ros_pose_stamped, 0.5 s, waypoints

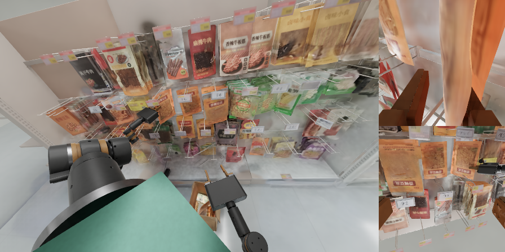R 378 271 799, 45 89 5, -89 45 -1, 72. L 461 861 905, 99 13 10, -13 99 0, 15. Base. Head 49 43. Camera 126 40 1356, 45 64 -62, 73 -66 -16
right_pose: {position: {x: 0.3778, y: 0.2705, z: 0.7993}, orientation: {x: -0.362, y: 0.587, z: 0.376, w: 0.618}}
right_gripper: {position: 0.0718}
left_pose: {position: {x: 0.4607, y: 0.8608, z: 0.9048}, orientation: {x: -0.042, y: 0.670, z: 0.049, w: 0.740}}
left_gripper: {position: 0.0154}
base: {forward: 0.0000, left: 0.0000, turn_left: 0.000}
head: {pan: 0.851, tilt: 0.751}

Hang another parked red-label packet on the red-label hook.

right_pose: {position: {x: 0.3784, y: 0.2698, z: 0.7993}, orientation: {x: -0.363, y: 0.587, z: 0.377, w: 0.618}}
left_pose: {position: {x: 0.4642, y: 0.8646, z: 0.9044}, orientation: {x: -0.039, y: 0.673, z: 0.044, w: 0.737}}
left_gripper: {position: 0.0144}
head: {pan: 0.849, tilt: 0.752}
